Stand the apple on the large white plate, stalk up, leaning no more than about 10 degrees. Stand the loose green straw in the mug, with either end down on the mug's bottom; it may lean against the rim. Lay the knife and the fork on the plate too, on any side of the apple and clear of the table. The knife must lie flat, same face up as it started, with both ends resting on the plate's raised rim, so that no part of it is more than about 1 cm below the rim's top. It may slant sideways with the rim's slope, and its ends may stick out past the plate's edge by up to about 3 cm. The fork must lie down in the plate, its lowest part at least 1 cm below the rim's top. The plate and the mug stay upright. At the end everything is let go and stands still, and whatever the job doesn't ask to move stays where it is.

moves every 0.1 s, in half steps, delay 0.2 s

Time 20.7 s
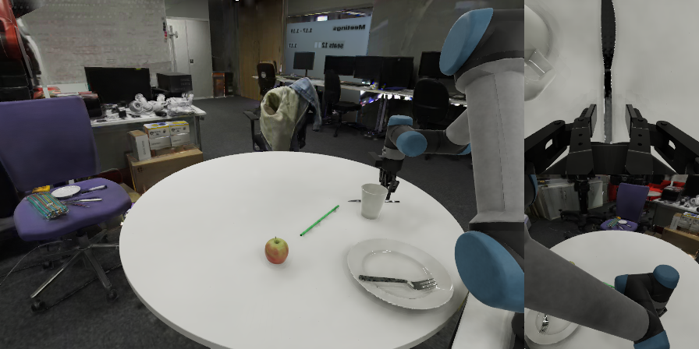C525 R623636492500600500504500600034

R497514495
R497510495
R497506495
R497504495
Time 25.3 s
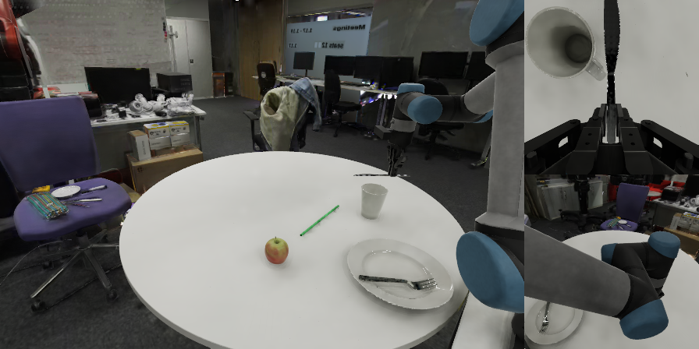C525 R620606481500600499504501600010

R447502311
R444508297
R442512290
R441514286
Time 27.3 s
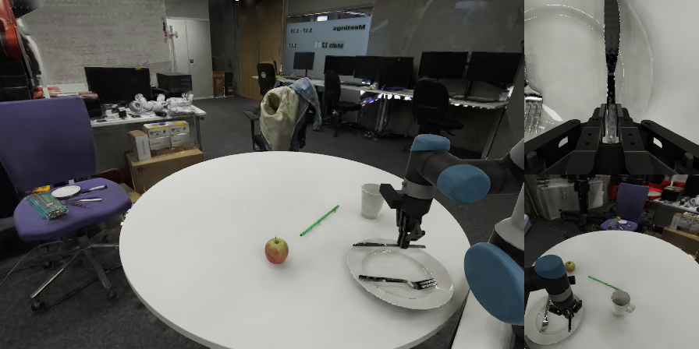C525 R601628409500600501506499600010

R498512492
R498508492
R498508492
R499506494
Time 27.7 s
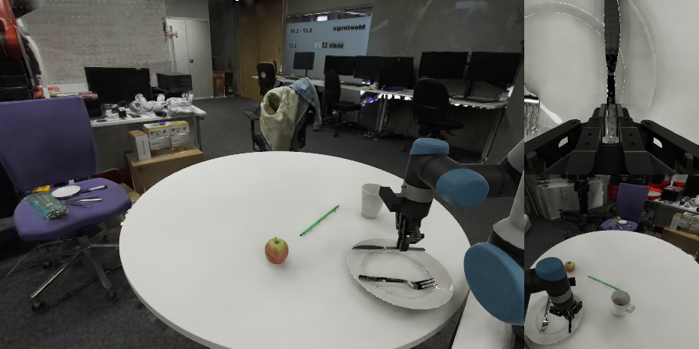C525 R601630409500600501506499600010

R499504496
hold
hold
hold
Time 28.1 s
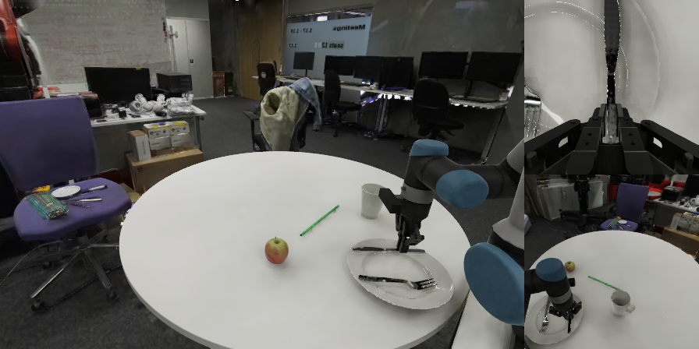C525 R601631408500600500506500600010

hold
R500500500500502500524
R500500500500502500524
R500500500500502500524
R500500500500500500524
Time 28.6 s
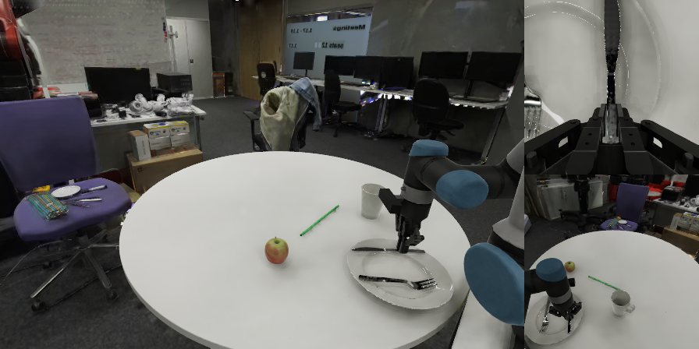C525 R601631408500600500506500600010

R500500500500500500514
hold
hold
R500488500500500500540
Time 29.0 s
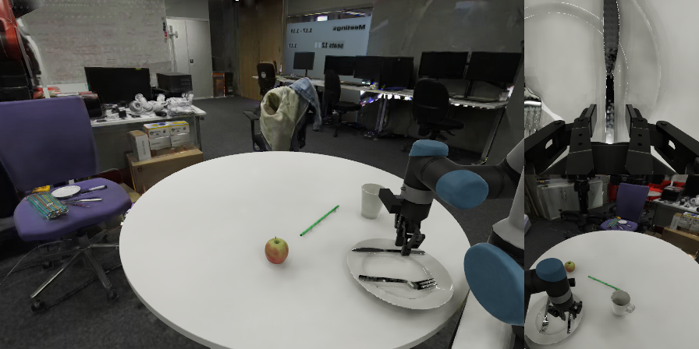C525 R601631408500600500507500600034

R500476500500500500540
R488452501500500500540
R476434504500500500540
R441430504500500500537
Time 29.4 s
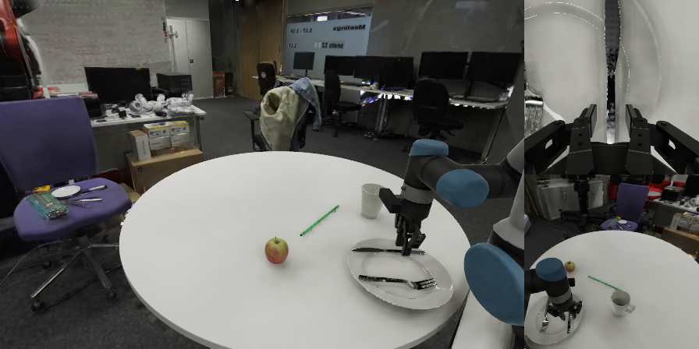C525 R601630408500600499507501600041

R409432506502500500522
R367448504502500500511
R332462504502500500511
R309474504
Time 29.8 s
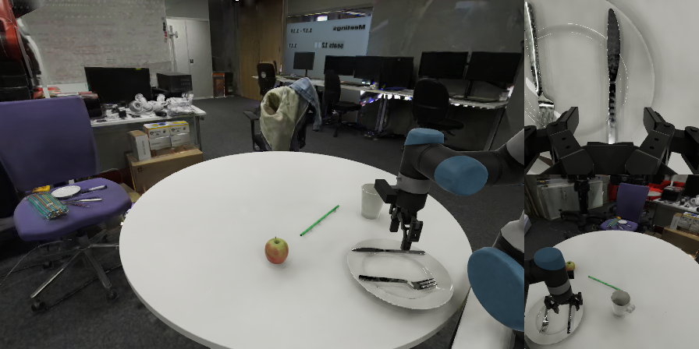C525 R595623408500600499507501600079

R292482502
R286488501
R282490500
R280492501
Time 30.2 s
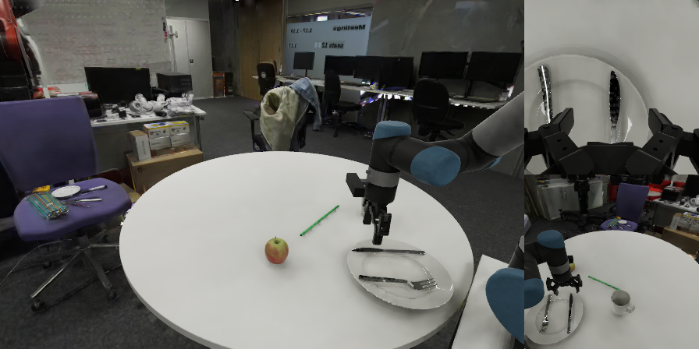C525 R573619409500600499507501600085

R277494499
R277494499
R279494499
R298496498
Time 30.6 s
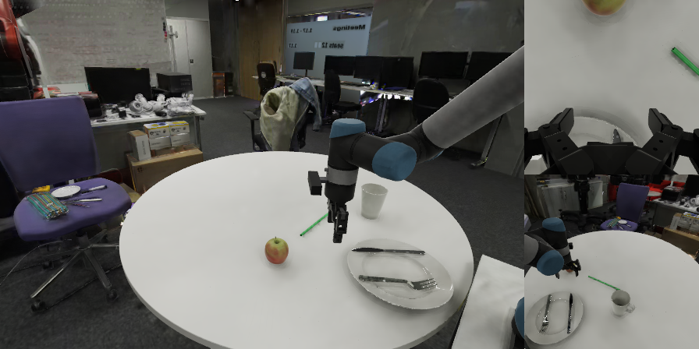C525 R547618409500600499507501600085

R316496498
R354496499
R386498499
R426498500
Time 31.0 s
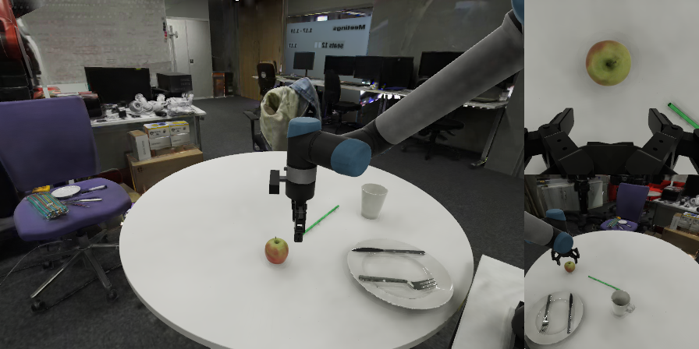C525 R523618409500600499507501600085

R454500499
R475500500
R488500501
R494500501
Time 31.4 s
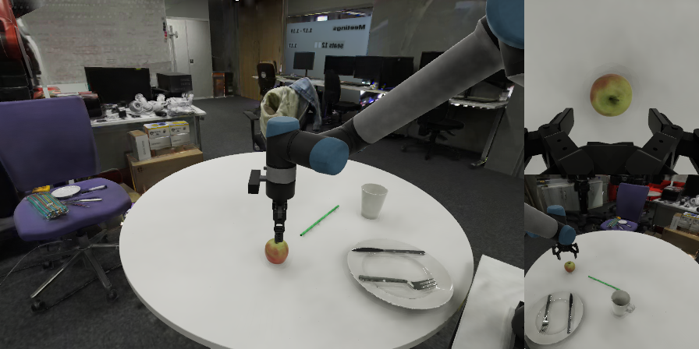C525 R512617409500600499507501600085

R496500501
hold
hold
hold
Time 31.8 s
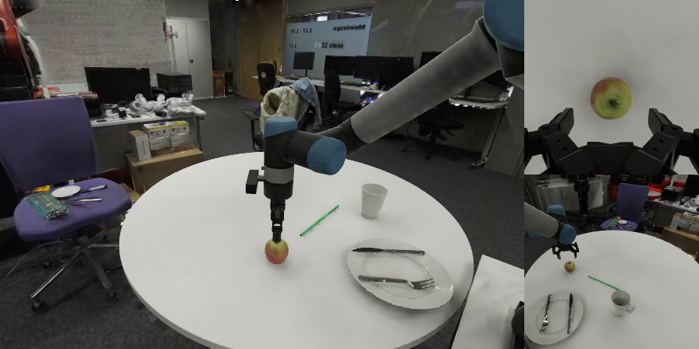C525 R511617409500600499507501600085

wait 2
R502512500
R502524500
R502554500
R504580499
R504588499
R504588499
R504574499
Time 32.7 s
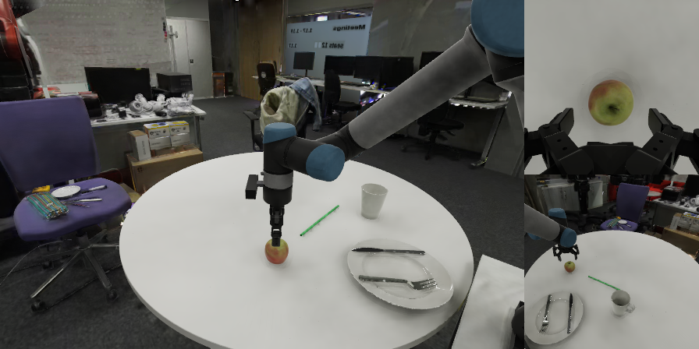C525 R511622409500600499507501600085

R504558499
R504542499
R504532499
R504520499
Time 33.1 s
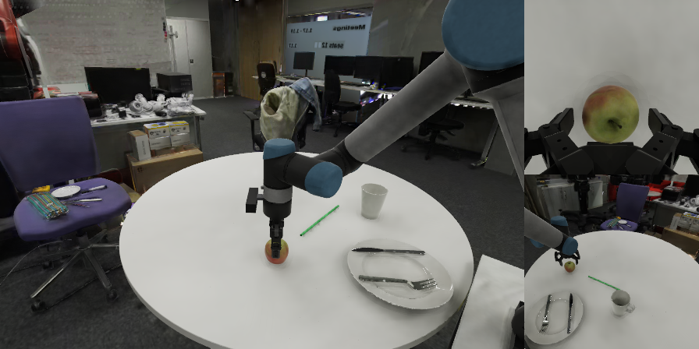C525 R511632409500600499507501600085

R504514499
R502508500
R502504500
R502504500
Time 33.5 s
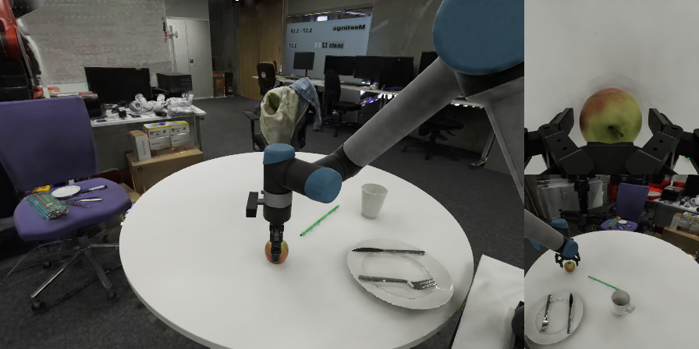C525 R511634409500600499507501600085

R502502501
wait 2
R502498500500500500460
R502494500500500500460
R502494500500500500460
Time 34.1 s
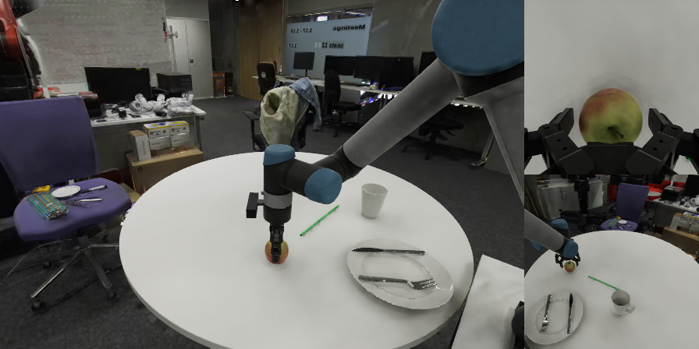C525 R511635409500600499507501600085

R500494502
R500494502500500502460
R500492502500500502460
R500492502500500502460
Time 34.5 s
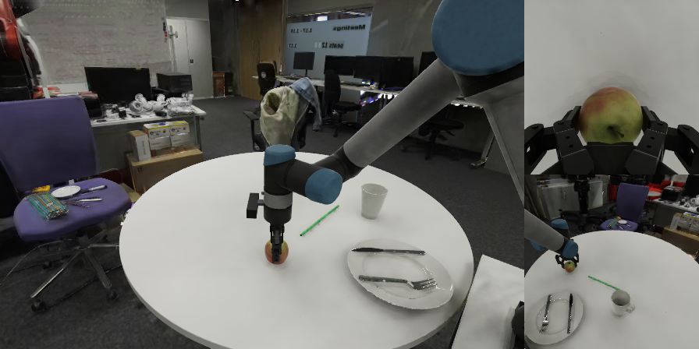C525 R511635408500600499507501600064

R500492502500500500460
R500492500
R500492500
R498492500
R499494502
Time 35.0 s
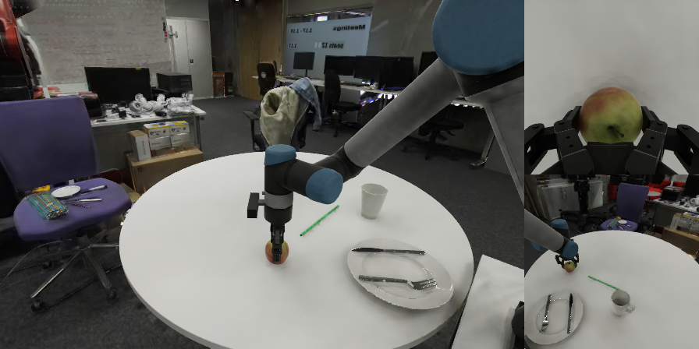C525 R512635408500600499507501600064

R497496503
R497498503
hold
hold
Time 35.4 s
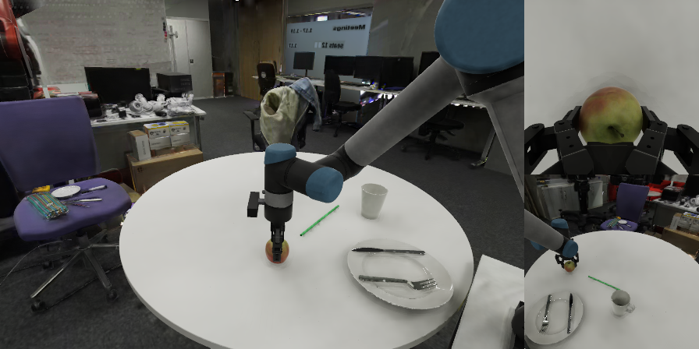C525 R512634408500600499507501600064

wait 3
R501488498
R501476498
R517456496500494500490
R533438492500490500490
